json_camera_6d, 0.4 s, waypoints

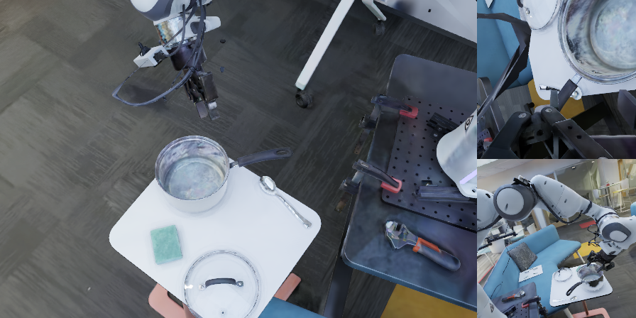R -67 -99 957, 31 90 31, -43 -16 89, 64. Camera 974, 0 -50 -87
{"arm": {"position": [-0.067, -0.099, 0.957], "rotation": [-0.847, 0.411, -0.338, -0.431, -0.158, 0.888], "gripper": 0.064}}

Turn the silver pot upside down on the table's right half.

{"arm": {"position": [-0.021, -0.115, 1.003], "rotation": [-0.980, 0.194, -0.038, -0.020, 0.091, 0.996], "gripper": 0.059}}
